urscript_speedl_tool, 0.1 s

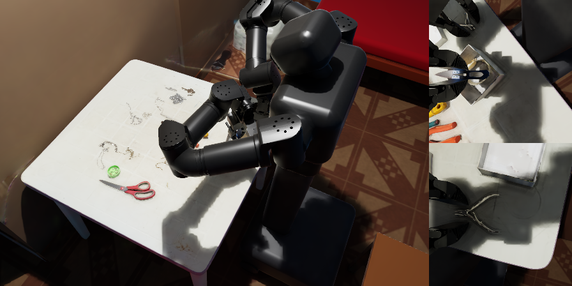R 192 1220 921, 0 100 0, 97 0 -26, 30. L 87 1146 843, -4 99 11, -90 1 -43, 16. Camera 1232, 0 82 57, 100 0 0

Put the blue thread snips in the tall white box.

speedl(in_tool([0.000, 0.000, 0.000, 0.00, 0.00, 0.00]), a=5) # right
rq_move(178) # right
speedl(in_tool([0.031, -0.006, 0.054, 0.00, 0.00, 0.00]), a=5) # left
rq_move(252) # left
